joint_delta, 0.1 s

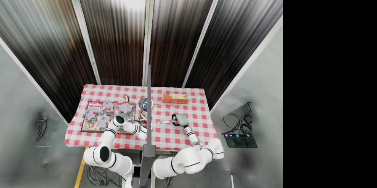R joints 25 -94 10 -60 -96 63 13, 415 -227 75, 7 74 -67, 89 26 37, 24, tips -22 99 110, -39 120 136, -35 88 77, -47 85 61, -66 89 51. L joints -86 -119 -28 -66 -36 107 59, 370 180 61, 1 0 -100, 78 62 0, 97, tips 9 73 136, 22 157 141, 29 86 94, 42 85 73, 60 88 60. Camera -195 20 1352, 56 2 -83, 7 -100 2

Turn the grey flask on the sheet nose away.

R500500500500500500500476t500500501 L494504508499484495493503t500501500i500500500
